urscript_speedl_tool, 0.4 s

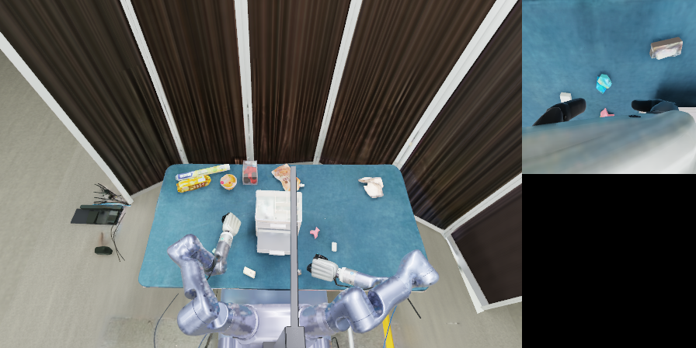R 243 1303 364, 2 90 43, -100 0 4, 52, tips -4 88 122, -14 131 140, -22 85 85, -38 77 76, -54 79 68. L -183 1357 563, -36 91 21, 49 0 87, 9, tips -7 95 104, 9 109 137, 19 82 84, 31 76 70, 49 80 63. Camera 1411, -1 84 54, 100 1 0

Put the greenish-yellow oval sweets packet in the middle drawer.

speedl(in_tool([0.000, 0.000, 0.000, 0.00, 0.00, 0.00]), a=5) # right
rq_move(135) # right
set_thumb([0.000, 0.000, 0.000]) # right
set_index([0.000, 0.000, 0.000]) # right
set_middle([0.000, 0.000, 0.000]) # right
set_ring([0.000, 0.000, 0.000]) # right
set_little([0.000, 0.000, 0.000]) # right
speedl(in_tool([-0.065, -0.036, -0.131, -0.27, 0.08, 0.41]), a=5) # left
rq_move(255) # left
set_thumb([0.000, 0.000, 0.000]) # left
set_index([0.000, 0.000, 0.000]) # left
set_middle([0.000, 0.000, 0.000]) # left
set_ring([0.000, 0.000, 0.000]) # left
set_little([0.000, 0.000, 0.000]) # left
